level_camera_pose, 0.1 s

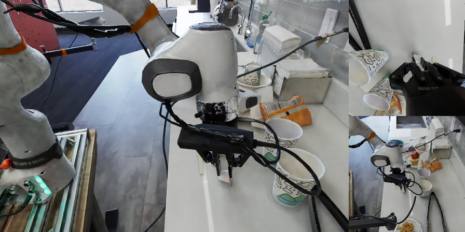R 111 415 371, 16 99 -6, -91 17 37, 26. Camera 446, -2 55 83, 100 4 0
R528604343516599494409517537026

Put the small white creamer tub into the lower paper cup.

R529596343514599493413515548000
